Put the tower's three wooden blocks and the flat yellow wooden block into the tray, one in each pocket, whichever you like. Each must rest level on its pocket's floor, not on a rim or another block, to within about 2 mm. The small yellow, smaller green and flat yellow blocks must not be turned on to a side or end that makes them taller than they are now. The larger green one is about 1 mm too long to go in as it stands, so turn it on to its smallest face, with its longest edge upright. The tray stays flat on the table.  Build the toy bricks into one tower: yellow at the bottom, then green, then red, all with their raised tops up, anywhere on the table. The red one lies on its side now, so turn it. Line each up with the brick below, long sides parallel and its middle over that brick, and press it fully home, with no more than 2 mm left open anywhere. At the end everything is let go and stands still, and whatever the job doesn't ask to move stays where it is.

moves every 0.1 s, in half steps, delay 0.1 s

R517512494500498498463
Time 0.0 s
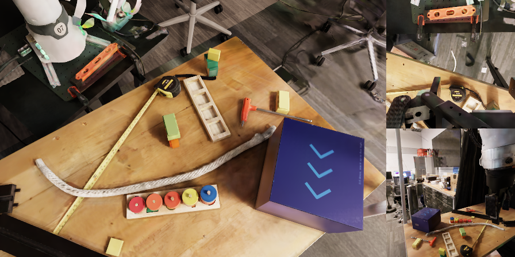C564 R454572396481598491564519575081e354511440

R534524489500494498463
R554538480503490496465
R568548476503486494474
R575552473505486495483
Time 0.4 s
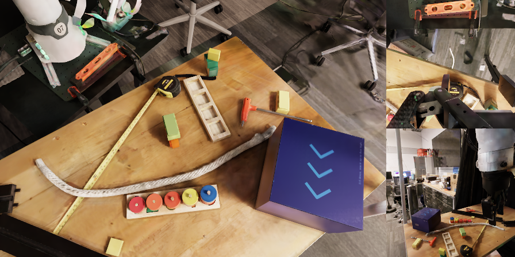C564 R457574395483598491563518575061e355510439

R577554471505484495492
R579552471505484495500
R579552471503484494500
R579550469503484494500
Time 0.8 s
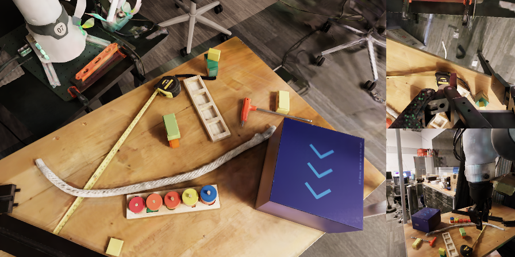C564 R469583391487599493558514580043e364505433

R580548467503484496500
R580546465503484496500
R582544462501484496500
R585544460501484496500
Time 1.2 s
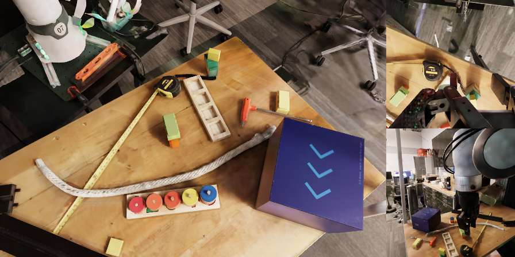C564 R480591388491599494553510584043e373502427

R585544460501482496500
R587544460503482496500
R587544460503482496500
R587544460503484496500
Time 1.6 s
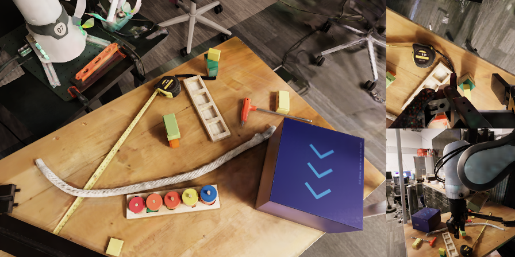C564 R490599384494600495547507588043e383500421

R587546460503484496500
R584550462503484496500
R584554464503482494500
R578558465503484494500
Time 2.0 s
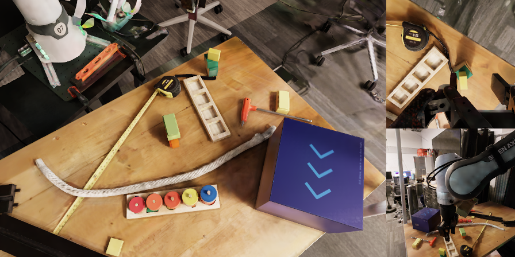C564 R501607380496600497541504591043e394500413

R569558468503484496500
R550542473500488498500
R540538478500488498500
R533532483501490496500
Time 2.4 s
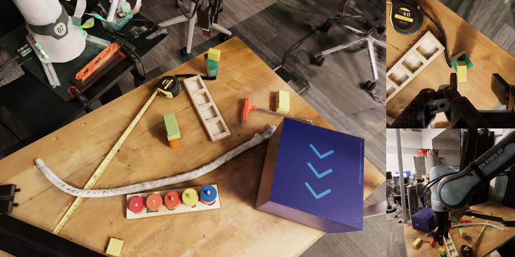C564 R509616377498600500536501593043e403501406

R525526483501490496500
R518524485499492496500
R514522486498494498500
R512520488
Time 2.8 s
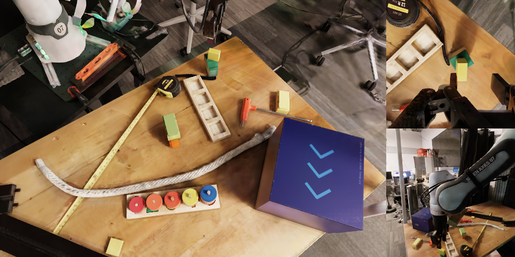C564 R511620376499600501533499594043e407502403

R508518487
R508518487
R506514487
R506512487
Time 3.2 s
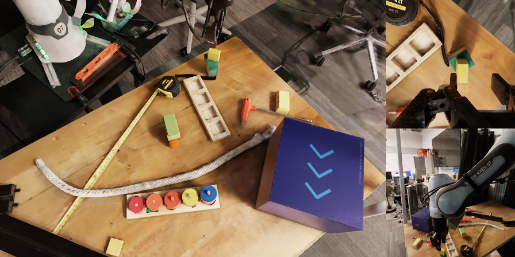C564 R512624376499600501532499595043e409503401

R504510488
R504508488
R504506488
R502504488
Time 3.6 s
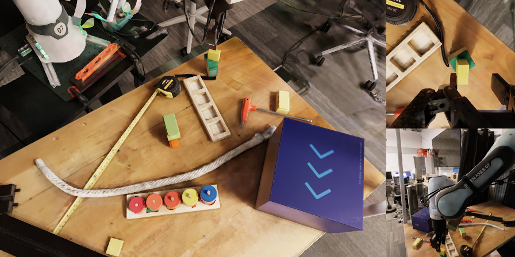C564 R512625376499600502532499595043e410503401

R502502488
R502500488
R502500488
R502500488
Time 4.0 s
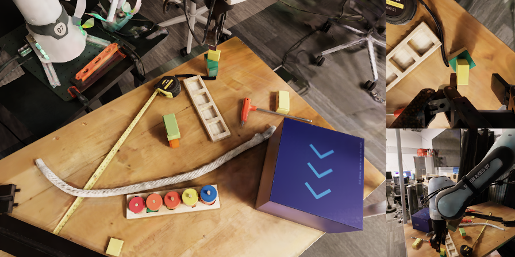C564 R512626376499600501532499595043e410504400

R501500490
R499502494
R500502498
hold
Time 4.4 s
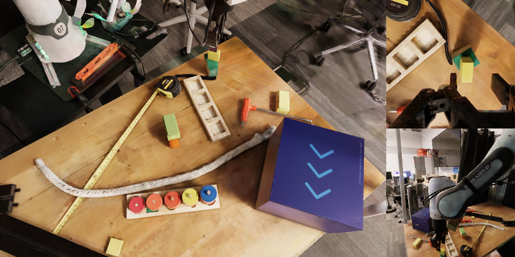C564 R513626375500600500531500595043e410504400

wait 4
R499504496
R499510494
R499520492
R499526494
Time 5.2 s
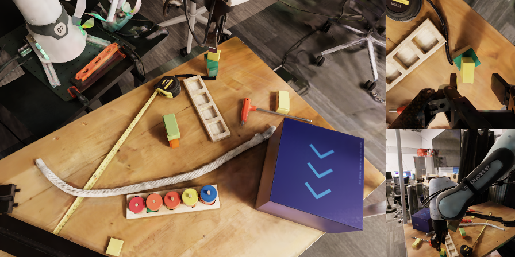C564 R513626374500600500531500595043e410504400

R501530496
R500530498
R500524498
R500520498
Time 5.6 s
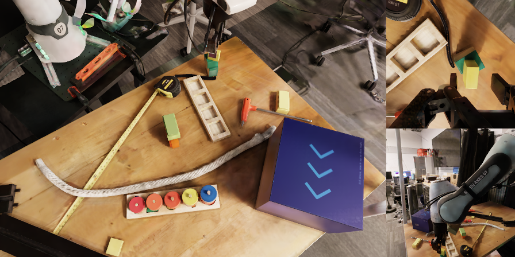C564 R512630374500600500530500595043e412504399

R500514498
R500508498
R500504498
hold
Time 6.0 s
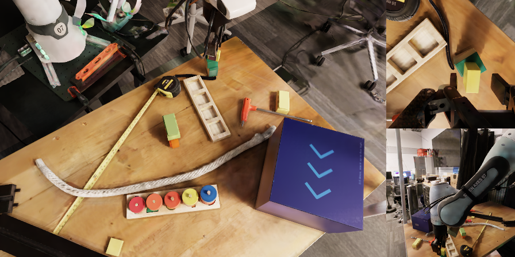C564 R512633374500600500530500595043e414505397

hold
hold
R498500498500500500460
R500500498500500500460
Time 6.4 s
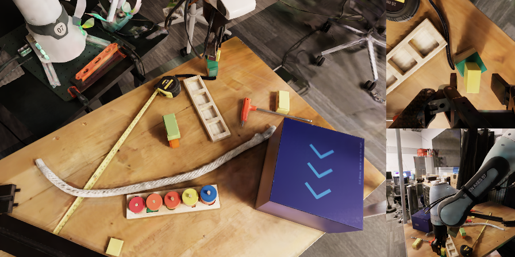C564 R512633374500600500531500595043e414505397

R500500500500500500460
R500500500500500500469
R500500502500500500477
R502500502500500500485
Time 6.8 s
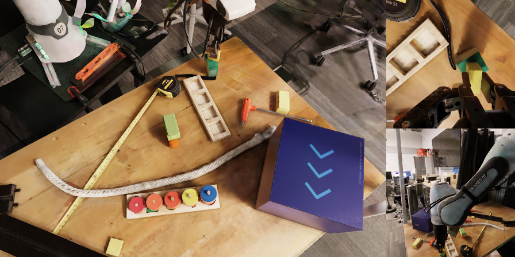C564 R512633373500600500531500595015e414505397

R502500502500500500486
R500500502500500500486
hold
hold
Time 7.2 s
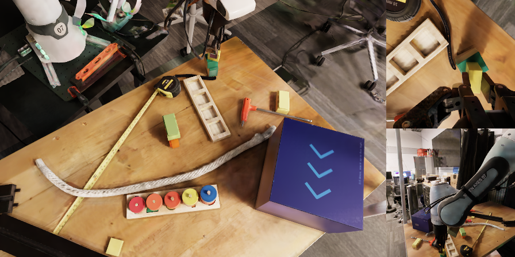C564 R512633373500600500531500595015e414505397

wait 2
R500478500
R498456498
R491446476500484500490
R482438455500470500490
R471454435502456502490
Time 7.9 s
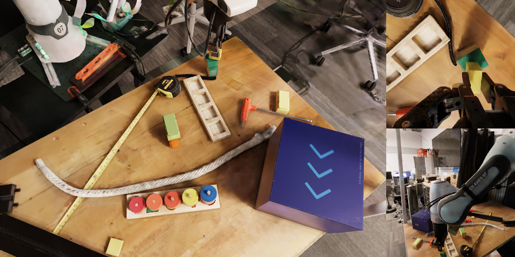C564 R513631373501600499530501595015e413505398

R465472422504448503490
R463492420506444503490
R465504422508442503490
R470516429508442503490
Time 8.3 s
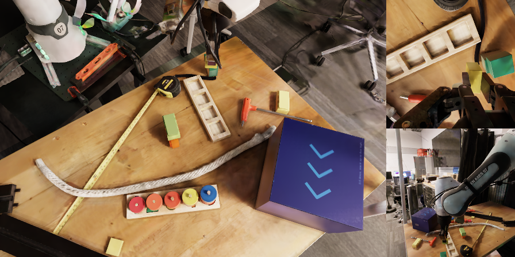C564 R509627360501600496503504600015e410504397

R475526438508444503490
R486524458508458503490
R495530467506462501490
R502532472506464499490
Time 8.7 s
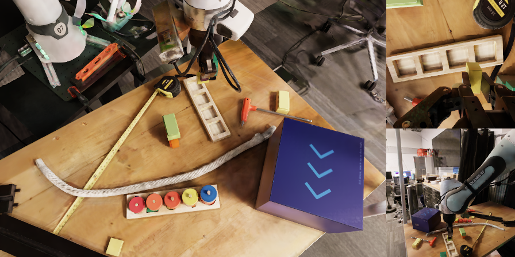C564 R504631351500600498479502598015e411505394

R504530474504468499490
R505530479504476499490
R507528481502484498490
R508524485502486498490
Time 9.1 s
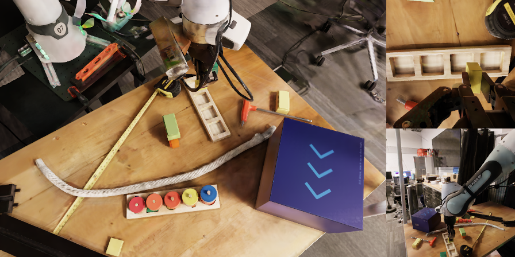C564 R503636349500600499466501594015e413506391

R508516485502490498490
R506512485500492498490
R506512485500494498490
R504510484
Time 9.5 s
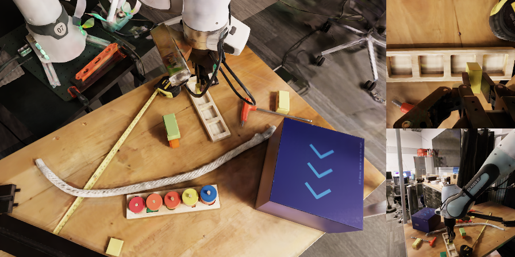C564 R504639349500600500464500593015e414507390

R504512484
R504512486
R504510486
R504508486
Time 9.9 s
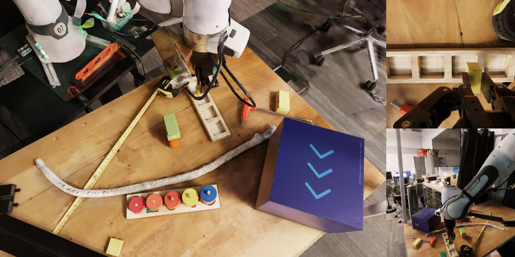C564 R504641349500600500463500593015e415508389

R502504486
R502502486
R502500486
R502498486
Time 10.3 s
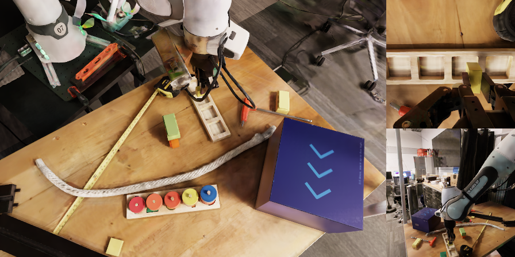C564 R504641349500600500463500593015e415508388

R502498486
R504500488
R505500493
R507500497
R506500501
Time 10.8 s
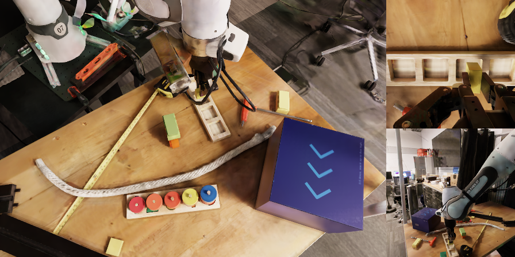C564 R504641347500600499462501593015e415508388

R504500503
hold
hold
hold
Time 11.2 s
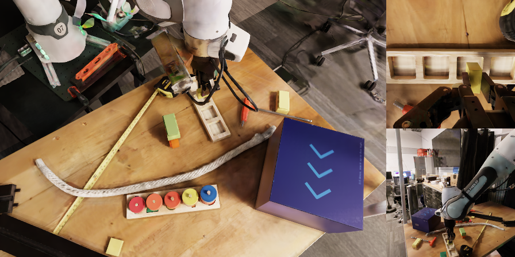C564 R504641347501600500462500592015e416508387

hold
R498506500500500502490
R500514500497500504490
R500520500
R502524500
R504520501
R504518501
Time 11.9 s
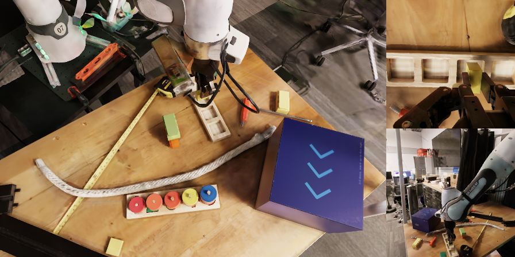C564 R504644347499600499460500591015e417509386

R504518501498506502490
R504516499498506502490
R504514499498506500490
R504512499
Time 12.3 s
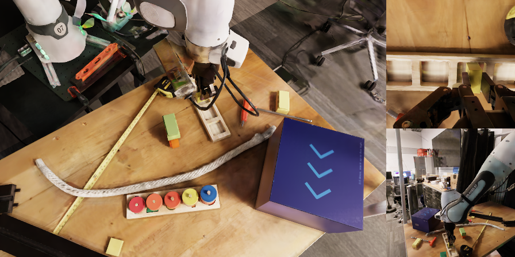C564 R504646347498600499459500591015e418510385

R502510500
R502506498496506499490
R500504498496506501490
hold
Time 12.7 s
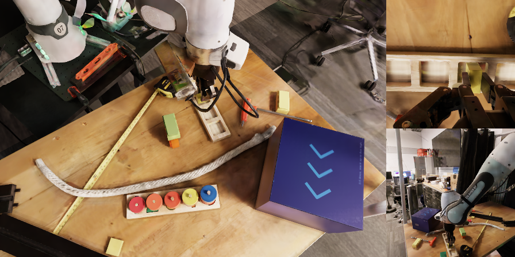C564 R504648347499600499460500591015e419511384

hold
hold
hold
hold
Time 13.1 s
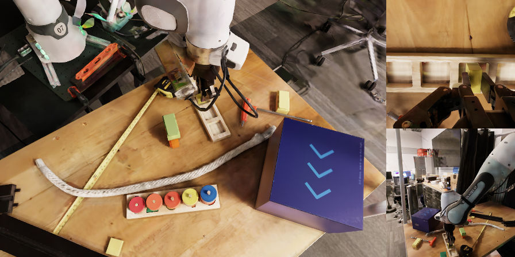C564 R504648347498600498461501592015e419511385

hold
hold
hold
hold
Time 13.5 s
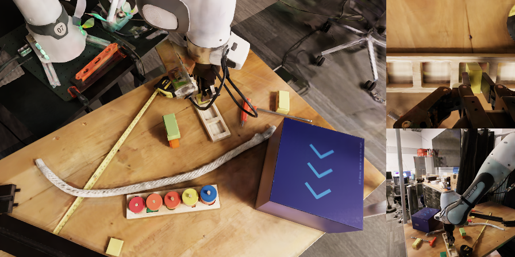C564 R504648347498600498462501592015e419511385

R498502502500498500523
R498502502500498500523
R498500502502498500523
R500498502500500498514
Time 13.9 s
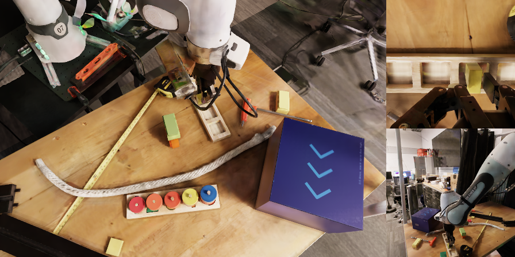C564 R504648347498600498462501592027e419511385

R500474500500500498506
R500452500
R493428495503500496500
R487406490505502493500
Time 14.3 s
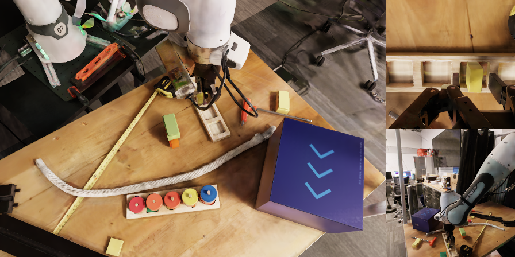C564 R505647346499600497462502592037e418510385

R468402481510504489540
R454404471510504489540
R437420464512504488540
R429434461512504488533
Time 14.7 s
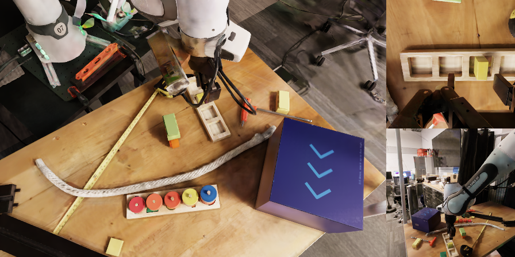C564 R504635341505600498465503594053e413507389

R425450461512504488525
R423458458510504487516
R426466457510504485508
R428470455511502483500
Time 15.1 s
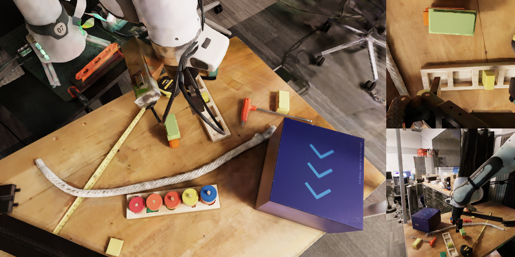C564 R495630331512599502469502595081e406504391

R432480456511502483500
R439490459509502483500
R457492475506500487500
R473506488506500489500
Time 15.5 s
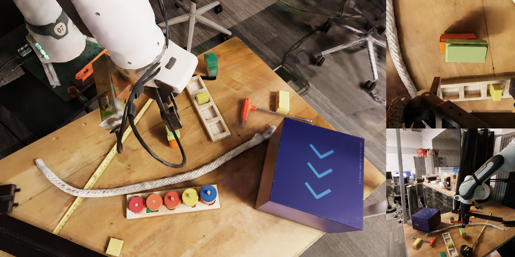C564 R487628323518598505472501596081e403503391

R486516498504500488500
R494518501504500488500
R497524504503500490500
R500524502503500492500
